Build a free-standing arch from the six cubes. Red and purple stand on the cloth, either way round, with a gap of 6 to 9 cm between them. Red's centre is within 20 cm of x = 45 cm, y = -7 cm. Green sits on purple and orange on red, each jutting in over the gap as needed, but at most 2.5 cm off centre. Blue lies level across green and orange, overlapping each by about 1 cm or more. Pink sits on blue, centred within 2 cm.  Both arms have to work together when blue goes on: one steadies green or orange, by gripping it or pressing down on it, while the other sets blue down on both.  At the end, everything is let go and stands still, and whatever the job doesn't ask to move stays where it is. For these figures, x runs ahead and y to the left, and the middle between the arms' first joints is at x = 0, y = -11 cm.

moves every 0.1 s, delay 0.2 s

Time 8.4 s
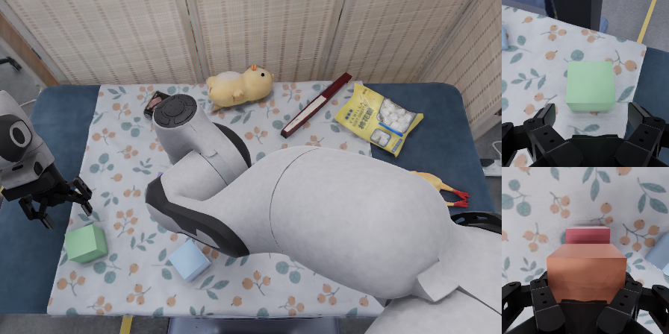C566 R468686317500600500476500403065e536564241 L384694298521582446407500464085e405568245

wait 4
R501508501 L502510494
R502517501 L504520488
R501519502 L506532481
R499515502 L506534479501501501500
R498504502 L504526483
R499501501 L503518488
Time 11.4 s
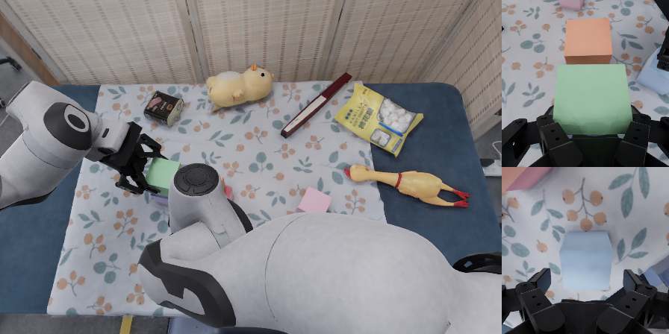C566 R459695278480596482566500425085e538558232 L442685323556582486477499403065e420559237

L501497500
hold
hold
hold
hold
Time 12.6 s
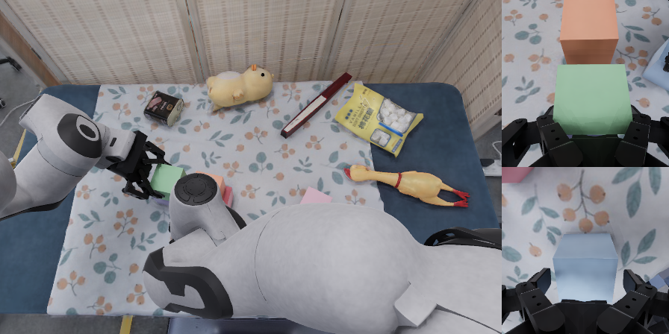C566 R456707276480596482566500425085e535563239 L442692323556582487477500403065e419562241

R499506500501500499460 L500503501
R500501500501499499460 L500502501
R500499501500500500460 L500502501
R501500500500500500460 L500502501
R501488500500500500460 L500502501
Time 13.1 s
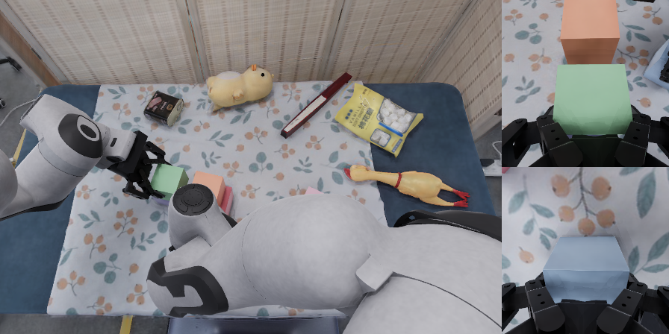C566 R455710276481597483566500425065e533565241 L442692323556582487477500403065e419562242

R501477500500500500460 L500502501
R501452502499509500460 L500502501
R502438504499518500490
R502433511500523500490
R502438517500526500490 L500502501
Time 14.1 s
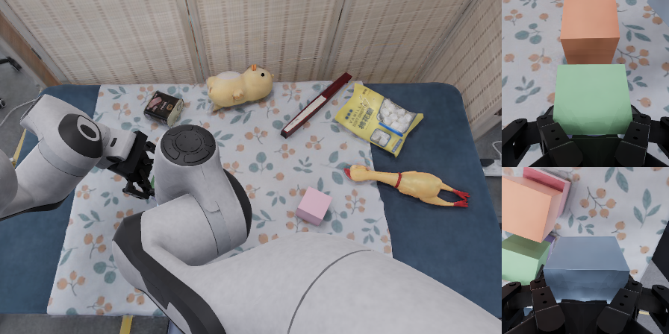C566 R455666302473596501498500400065e540554222 L442692323556582487477500403065e419562242

R500499553500517499490
R499505530500509499490
R499511513
R499510501
R499502502
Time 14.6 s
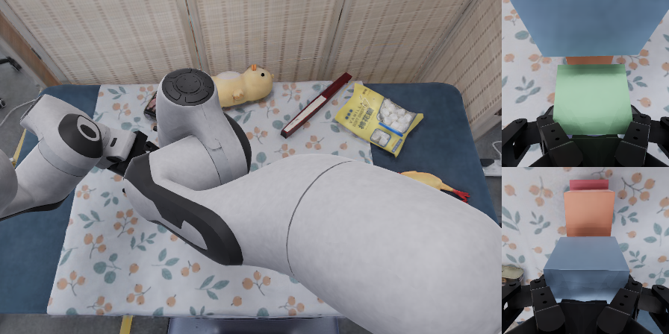C566 R455668320475597506477500403065e539559233 L442692323556582487477500403065e419562242

R500497500
R501497499
R501499498
R501499499
hold
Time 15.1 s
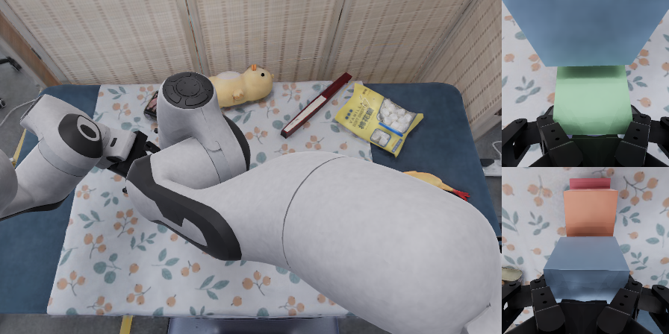C566 R455669321475597506477500403065e538560235 L442692323556582487477500403065e419562242

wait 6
R499508499
R499516498
R498518499
R498514502
R499505502
R499501502
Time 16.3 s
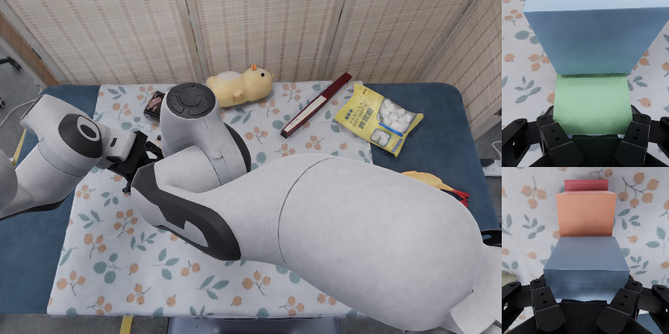C566 R455675320475597506477500403065e538561236 L442692323556582487477500403065e419562242

R498501501
R498501501
R499501501500500500520
R499500502500500500520
R502488501500500500520
R505477499500500500513
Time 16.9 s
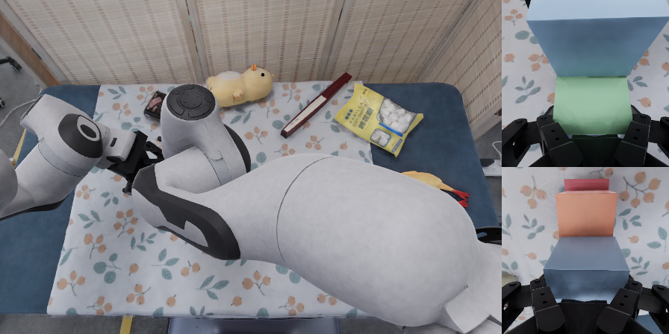C566 R455675320475597506477500403072e538560235 L442692323556582487477500403065e419562242

R517467495500501500505 L500501501500500500520
R526466492499501499500 L500501501500500500520
R546486490498503497500 L495493502500500500520
R558503489498504496500 L490484503500500500513
R566518490499505495500 L478466504
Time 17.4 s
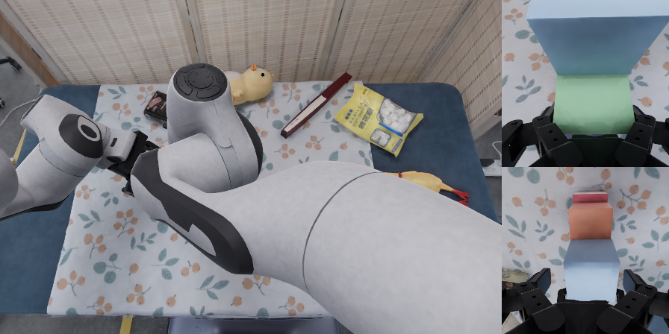C566 R466662319478597506474500403085e542555227 L442693324556582487478500403081e419562241

R563520490499506495500 L470456504
R559521490498506495500 L457462500
R560523491498506494500 L450474495
R561525492498506494500 L452490490
R559525491498506494500 L458495490
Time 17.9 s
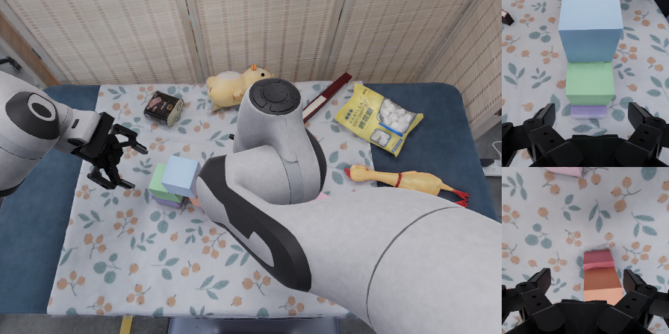C566 R500673316488599504463500407085e547552219 L424676325555582488478500402085e417559236

R558526491498506494500 L473498492
R558527492498506495500 L482499494
R550529493498505496500 L493498497
R542530495498503497500 L498498499
R523525497 L500498499
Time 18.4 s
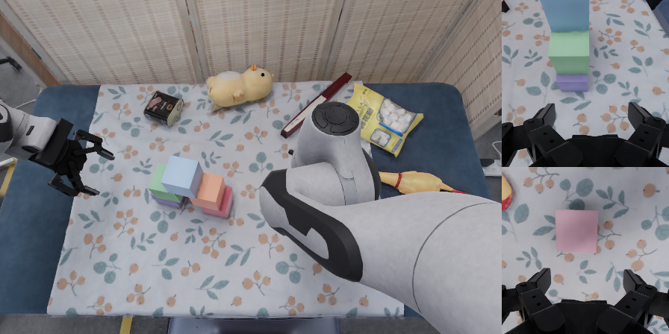C566 R531687312498600501453500412085e551553221 L410676321556582488478500403085e413559235

R510520499 L500498498
R501509500 L500497498
R500502500 L500497498
L500498499
hold
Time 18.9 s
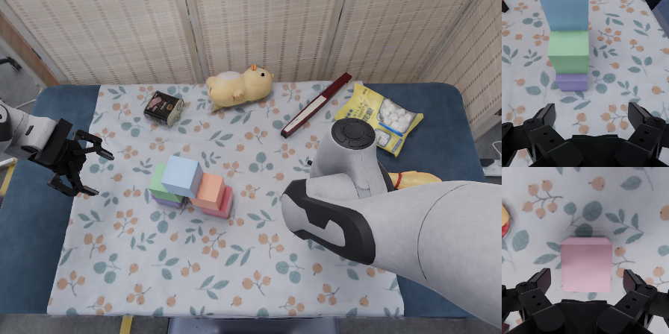C566 R537695312500600500452500412085e553555228 L410675321556582487477500403085e413559235

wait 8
R500510500
R500520501
R500531502
R501535503
R501526503
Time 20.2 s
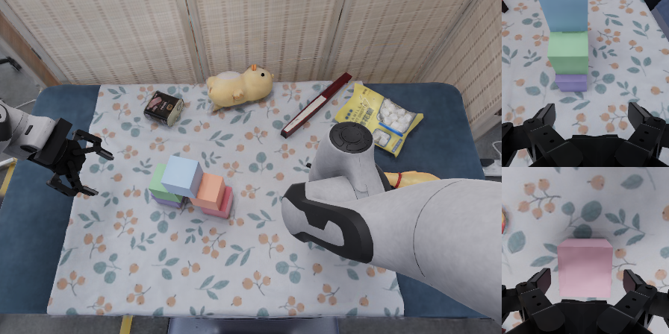C566 R537702311500600500452499412085e553556232 L410675321556582487477500403085e413559235

R500518503
R500507503501501500460
R500503503500501500460
R500501502500500500460
R500502501500500500460
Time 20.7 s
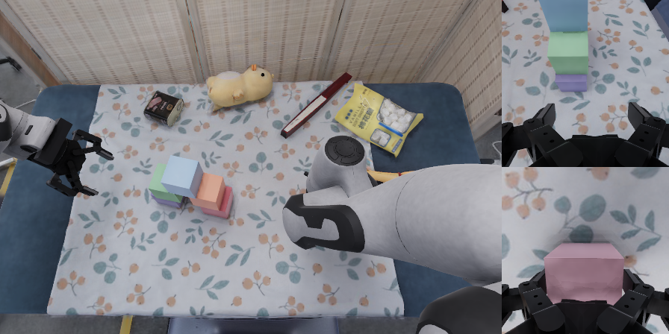C566 R537710312500600500451500413068e553560239 L410675321556582487477500403085e413559235

R500491501500500500460
R500479501500500500460
R496455501500498500460
R491440499500497500490
R482436500499496500490
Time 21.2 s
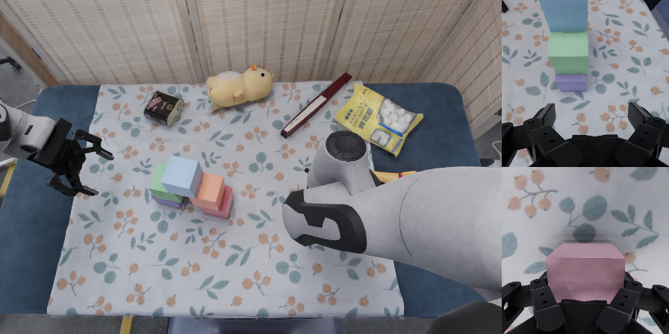C566 R537701313500600501452501412065e553557233 L410675321556582487477500403085e413559235

R475440501499495500490
R464449505499495501490
R458453505499495501490
R450461505499495500490
R446465507499495500490
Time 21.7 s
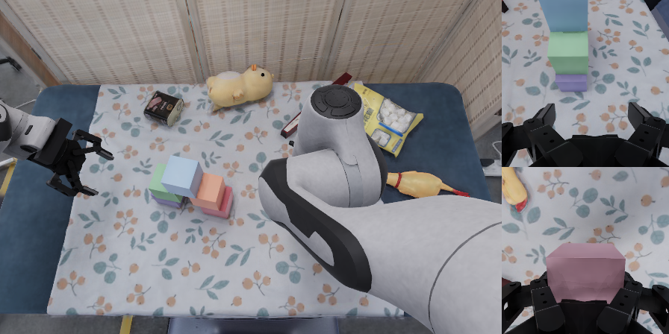C566 R519669314500600501461501408065e549551215 L410675321556582487477500403085e413559235

R442473508500495500490
R442478510499495500490
R441483510499495500490
R439483510499495500490
R439483510500496500490
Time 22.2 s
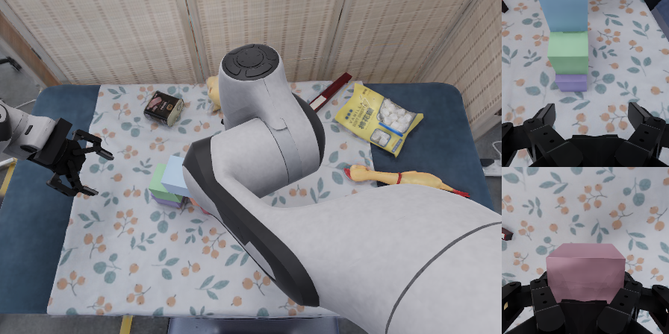C566 R490656316500600500470500405065e545552218 L410675321556582487477500403085e413559235

R438483510499496499490
R444489510499497499490
R450493510499498500490
R470503507
R485509504
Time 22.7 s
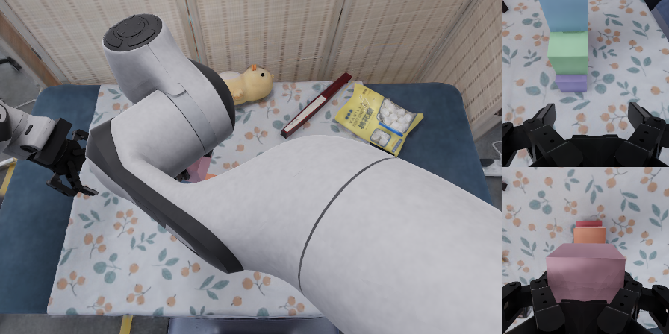C566 R458650319500600500477500403065e538558231 L410675321556582487477500403085e413559235

R497507502
R498502501
R499498500
hold
hold
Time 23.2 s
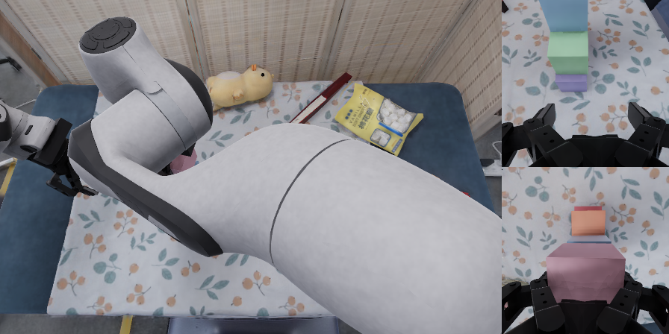C566 R456652320500600500477500403065e536560235 L410675321556582487477500403085e413559235

hold
R500507499
R500515497
R499517498
R499513500
R499504502
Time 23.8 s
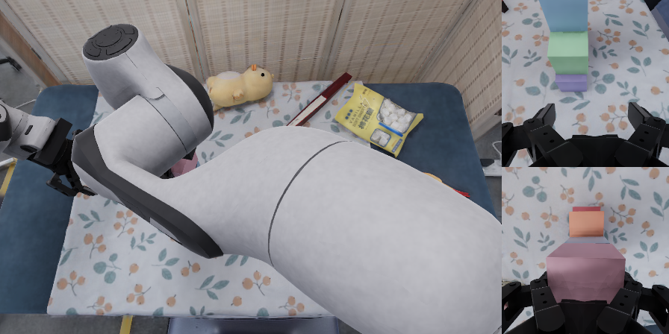C566 R456657319500600499477499403065e535561235 L410675321556582487477500403085e413559235

hold
R499501501501499500521
R499500501501499500521
R500489501500500500521
R501478500500500500514
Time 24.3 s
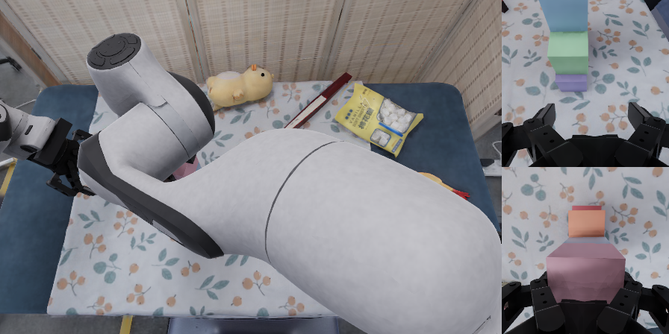C566 R455657319500600500477500403076e536560234 L410675321556582487477500403085e413559235

R508459497500500500505
R516451494
R531461490
R540477489
R534494490
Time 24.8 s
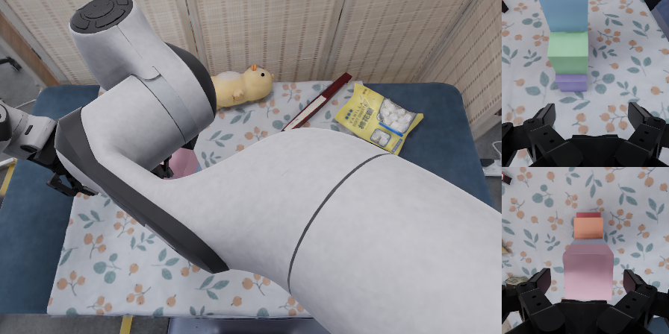C566 R465638317500600501477501403085e539556226 L410675321556582487477500403085e413559235

R522497492
R506499496
R501500498
hold
hold
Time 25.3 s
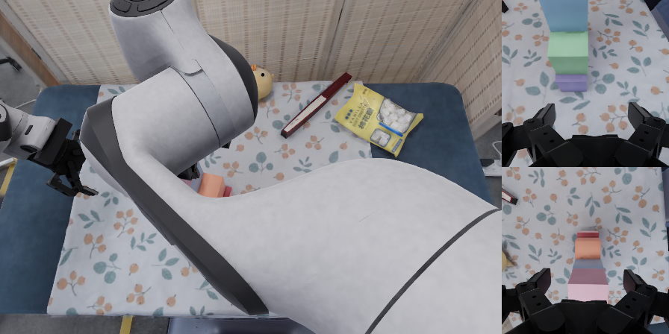C566 R473636315500600500477500403085e542553219 L410675321556582487477500403085e413559235

hold
hold
hold
hold
hold
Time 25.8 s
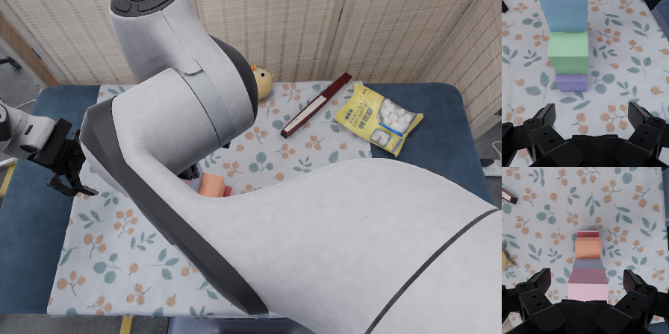C566 R473636315500600500477500403085e542553219 L410675321556582487477500403085e413559235

hold
hold
hold
hold
hold
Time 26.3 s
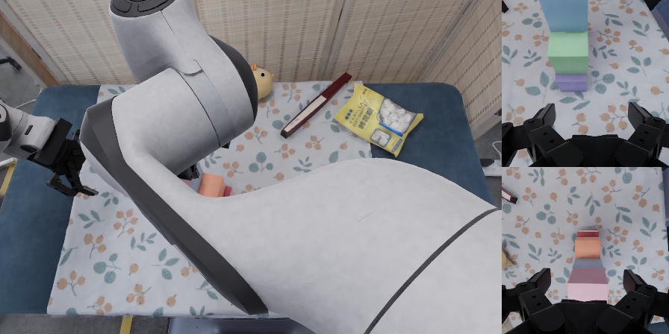C566 R473636315500600500477500403085e542553219 L410675321556582487477500403085e413559235

done
